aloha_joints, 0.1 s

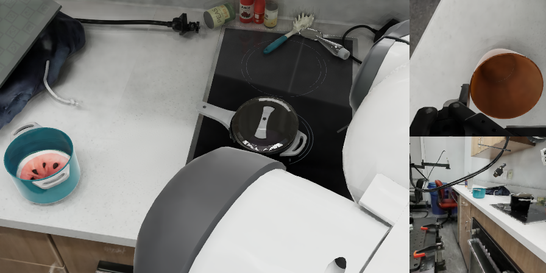R joints -30 24 2 -100 -1 125 30, 583 -314 86, 2 -1 -100, 84 55 1, 85. Camera 70 -61 755, 63 14 -76, 18 -98 -3
[-0.527, 0.417, 0.038, -1.741, -0.023, 2.185, 0.520, 0.97]

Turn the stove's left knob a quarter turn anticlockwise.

[-0.482, 0.315, 0.057, -1.818, -0.037, 2.161, 0.476, 0.50]
